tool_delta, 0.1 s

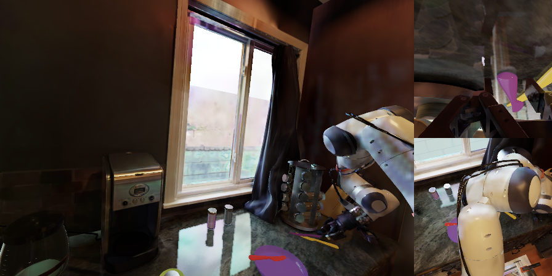R 618 515 771, -63 75 22, -33 0 -94, 45. Camera 528, 1 10 100, 100 -8 0

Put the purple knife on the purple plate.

R501499499500502500499
